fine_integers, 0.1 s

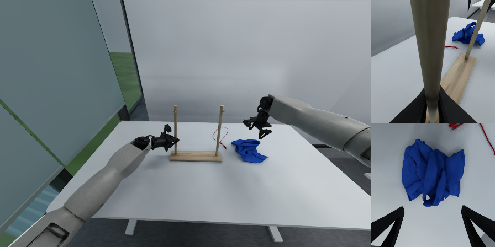R 729 -380 172, 0 -1 -100, 98 19 0, 89. L 690 115 145, 52 -78 -34, -83 -55 -1, 14. Base. Camera 153 61 654, 81 0 -58, 0 -100 0
72906,-38004,17215,20006,24127,-54,8904,68999,11532,14466,19423,-10501,13636,1449,0,0,0

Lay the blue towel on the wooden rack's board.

73164,-38100,17186,19998,24082,97,8904,69004,11532,14273,19502,-10415,13493,0,-2,0,2
